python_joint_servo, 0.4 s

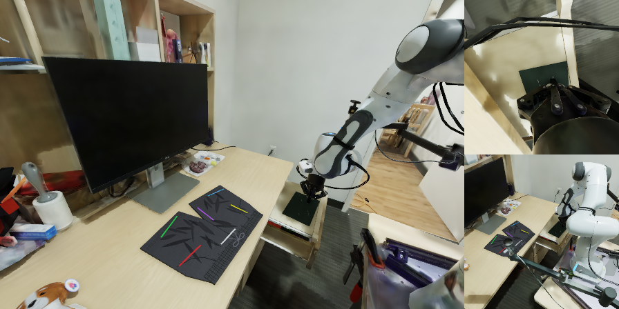R joints -64 50 10 -118 -29 166 -106, 340 -414 -56, 0 0 -100, -98 21 0, 1. Camera 277 390 526, 49 -75 -45, -82 -57 6
arm.servo_j([-1.118, 0.869, 0.169, -2.068, -0.510, 2.904, -1.854])
arm.gripper.move(0.001)

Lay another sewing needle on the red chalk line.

arm.servo_j([-1.101, 0.729, 0.201, -2.201, -0.503, 2.899, -1.808])
arm.gripper.move(0.000)
